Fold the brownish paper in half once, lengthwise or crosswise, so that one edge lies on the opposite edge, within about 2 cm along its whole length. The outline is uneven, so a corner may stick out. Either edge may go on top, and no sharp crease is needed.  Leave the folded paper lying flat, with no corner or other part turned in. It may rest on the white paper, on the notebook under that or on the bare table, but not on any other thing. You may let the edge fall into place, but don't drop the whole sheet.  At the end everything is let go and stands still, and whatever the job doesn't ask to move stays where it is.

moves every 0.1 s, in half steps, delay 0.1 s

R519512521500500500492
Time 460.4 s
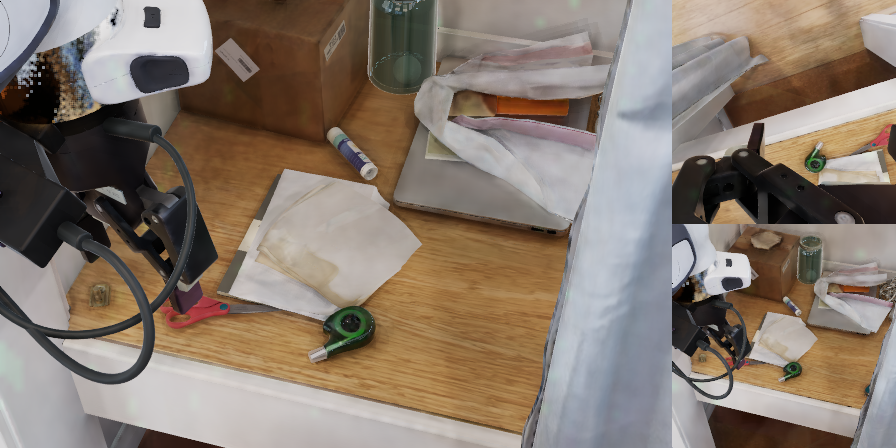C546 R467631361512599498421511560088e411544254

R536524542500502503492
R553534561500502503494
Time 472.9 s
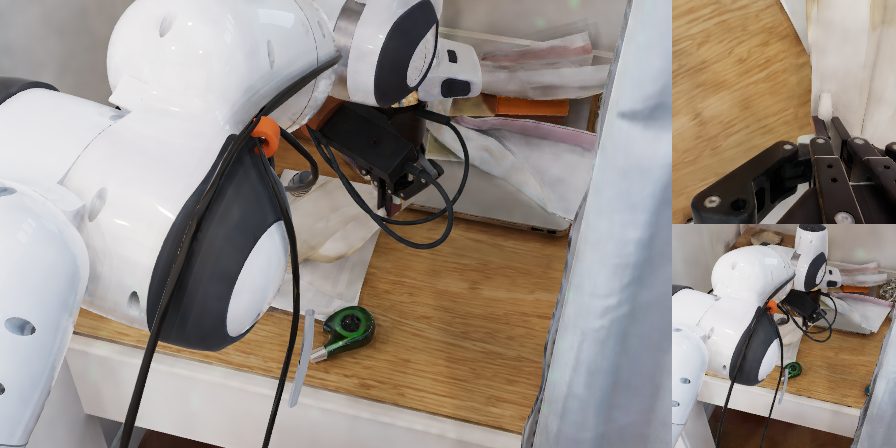C546 R515699451501600500427501568008e468596347

R491496495
R494496495
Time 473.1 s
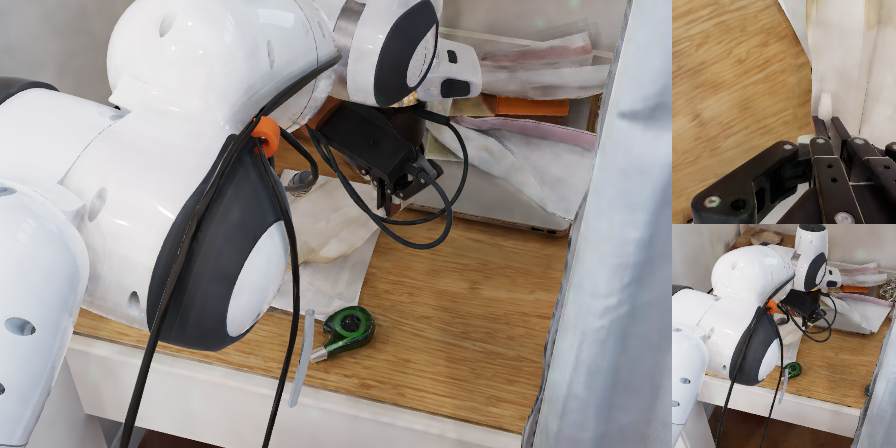C546 R515699451500600500427500568008e468596347

R495496493
R497496495
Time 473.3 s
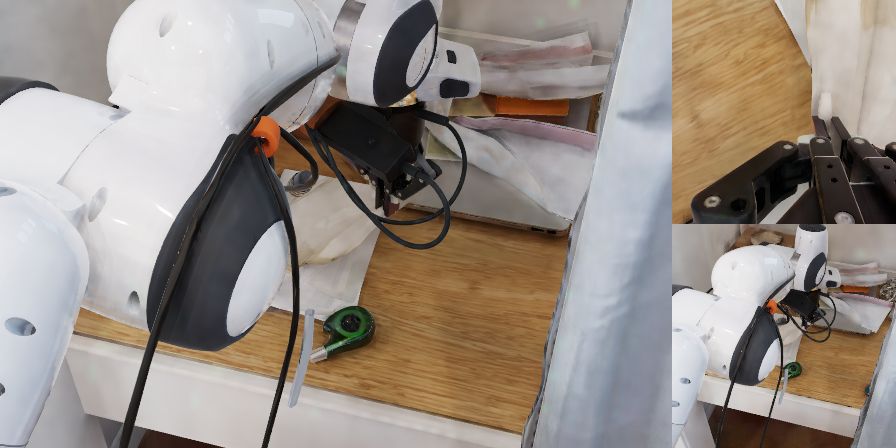C546 R515699451500600500427500569008e468596347

R497496495
R498498496
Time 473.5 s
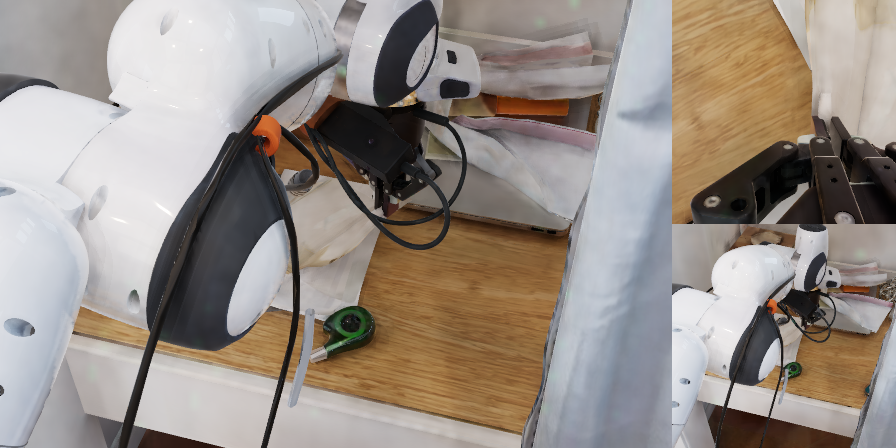C546 R514699450500600500427500569008e468595346

hold
hold
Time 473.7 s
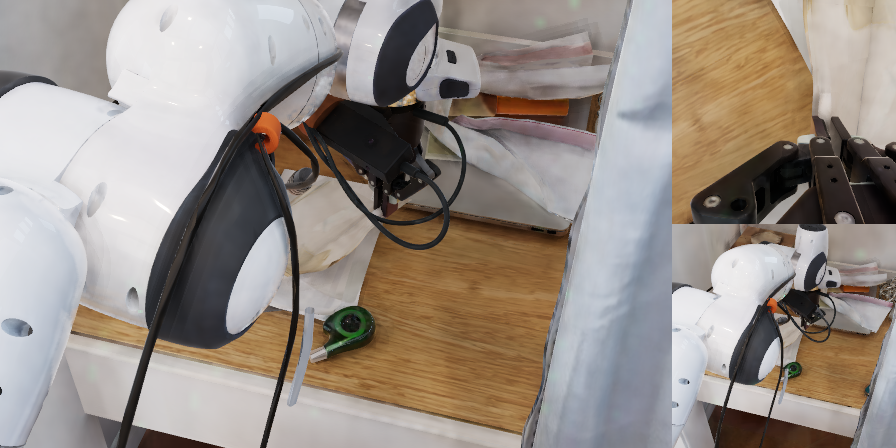C546 R514698450499600499427500569008e468595346

hold
R502502504
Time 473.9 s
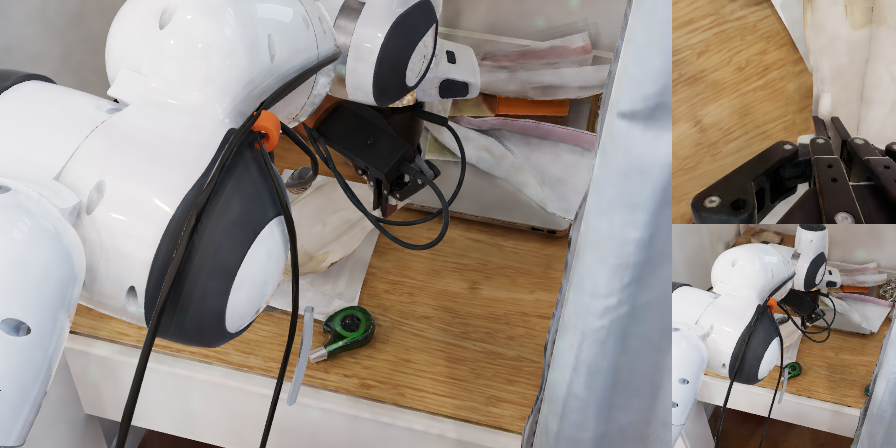C546 R514698450499600499427500569008e468595346

R502502504
R503500505
R503500505
R503500505
R503500505
R503500505
R502500504
R502502504
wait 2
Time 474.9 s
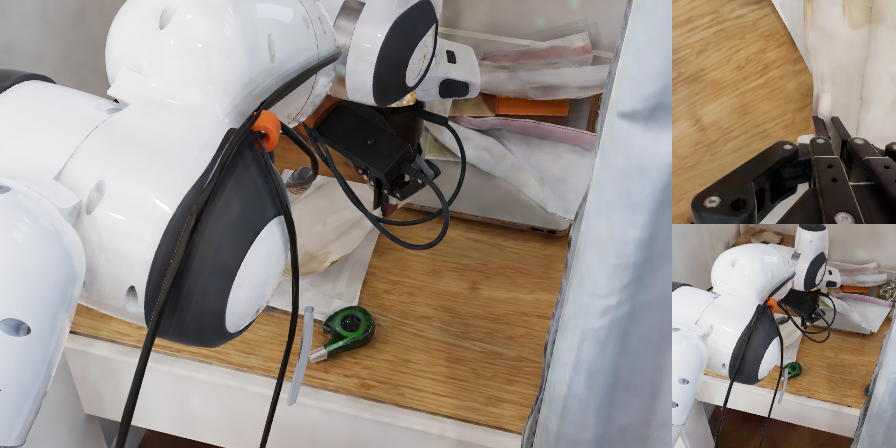C546 R514698450499600500427500569008e468595346

hold
R484488520
R465474536
R446472554
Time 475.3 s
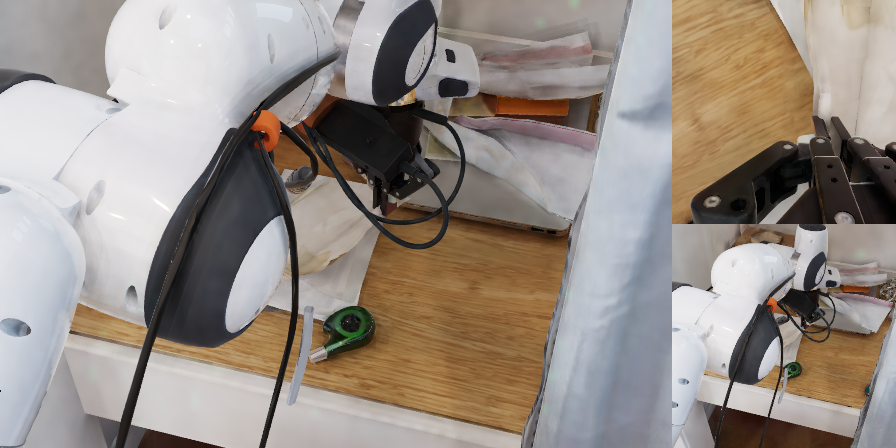C546 R513698451499600500427499568008e468595346

R434476562
R430498567
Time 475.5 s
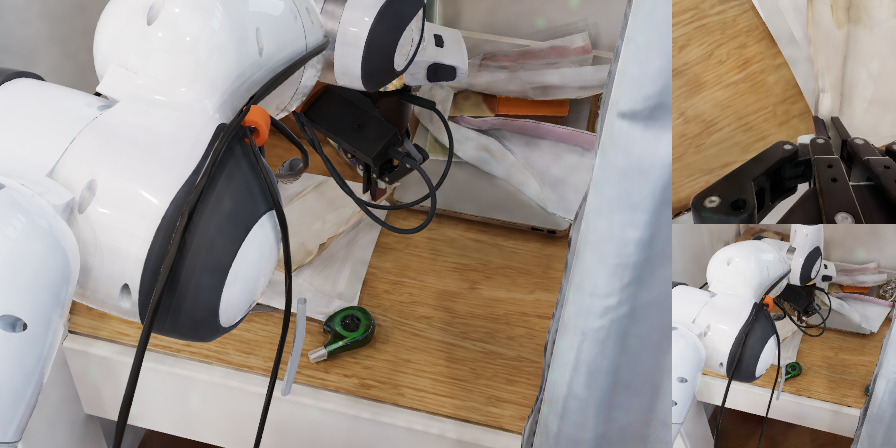C546 R510695455500600501427499568008e466595347

R433520567
R445542561
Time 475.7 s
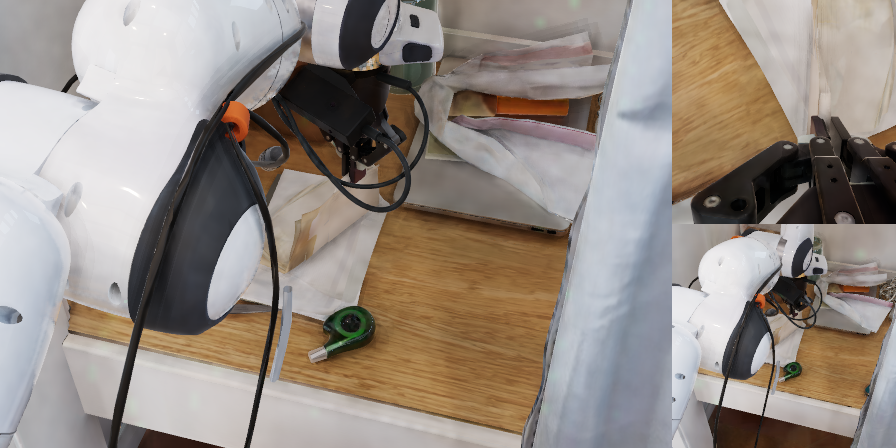C546 R502693460499600501427499568008e463599350

R460554553
R473552543
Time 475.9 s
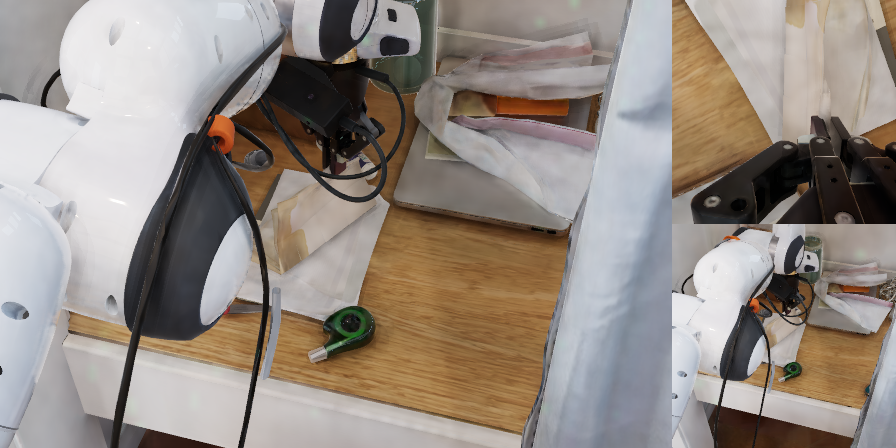C546 R498695463499600501427499568008e461603352

R484548533
R490542525e477630512
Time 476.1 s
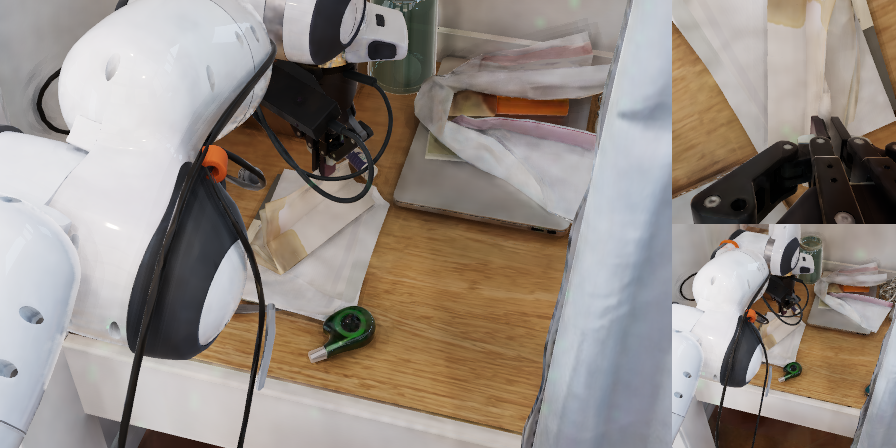C546 R496698466498600500427499568008e460611354

R492536519
R496528515
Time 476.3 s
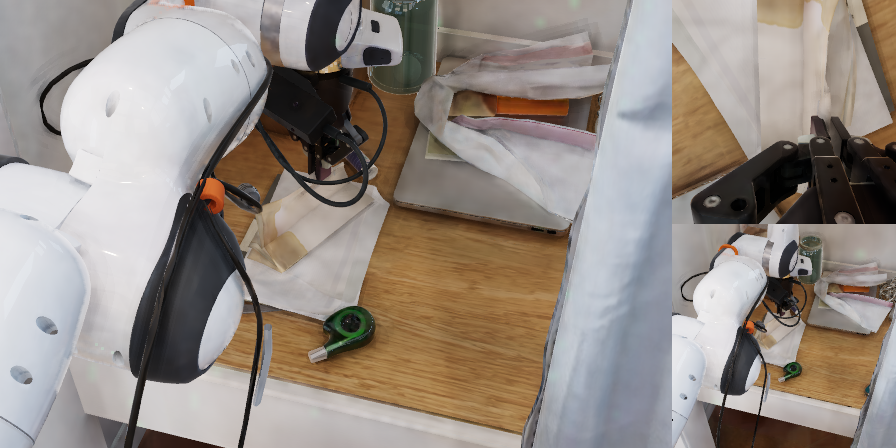C546 R494701468498600501427498568008e459618355

R501524508
R502522504494502495492
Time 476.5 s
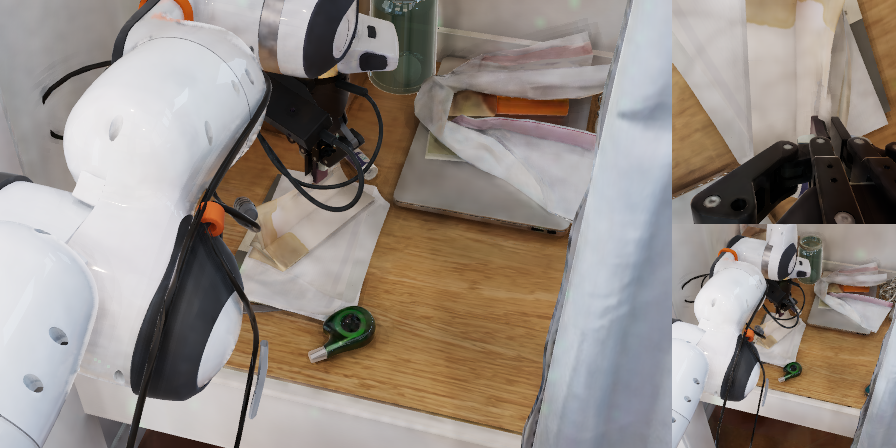C546 R494703470498600502427497568008e458622355

R499522502498502493492
R498516499498500493492
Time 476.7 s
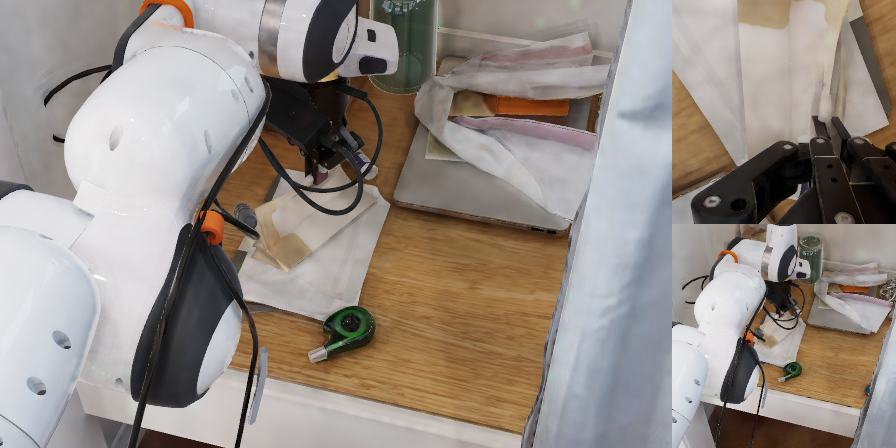C546 R494705470498600503427497568008e458624355

R500512500498500493492
R503508500498500493492
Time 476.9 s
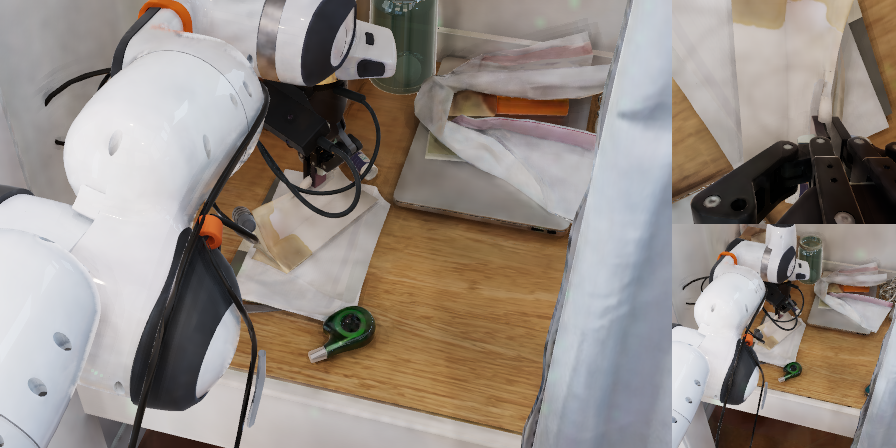C546 R493706470498600503427496568008e458625355

R504506498498500493492
R504506498498500493492
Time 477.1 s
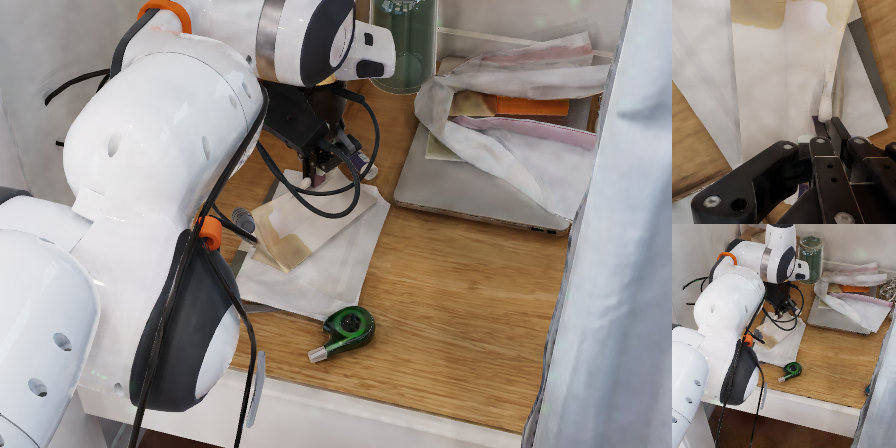C546 R493705470498600503427496568008e457625355

R504506498498500493492
R504508495497500495492
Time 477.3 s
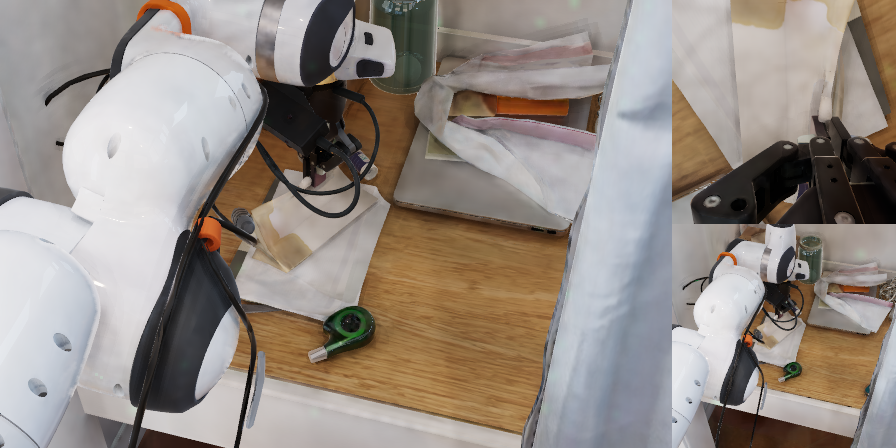C546 R493706470498600503427497568008e457625355

R502506494
R502502494
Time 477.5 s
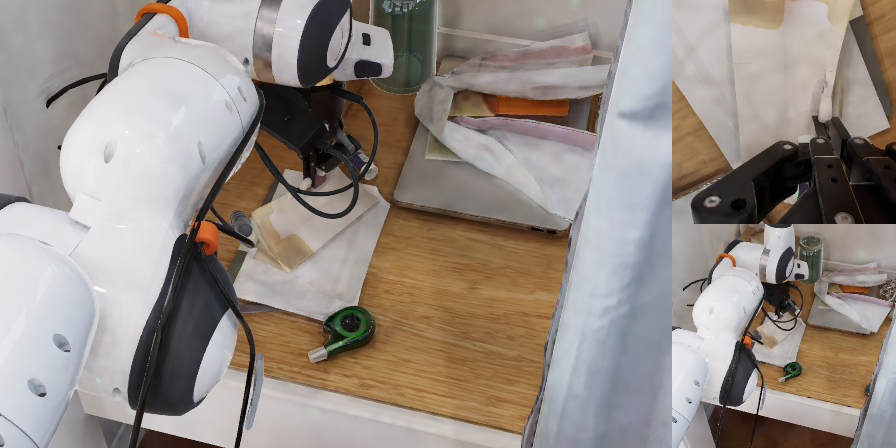C546 R493706470500600503427498568008e457627355

R503500497
R503498497
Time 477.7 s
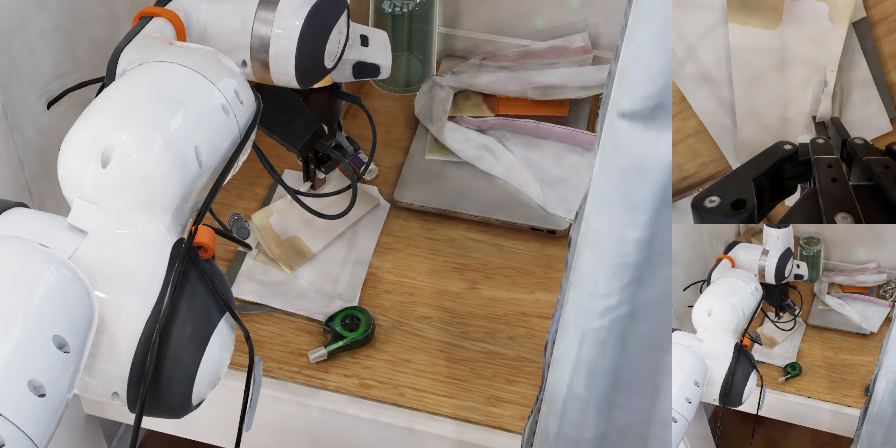C546 R493707470501600502427499568008e456628355

hold
hold
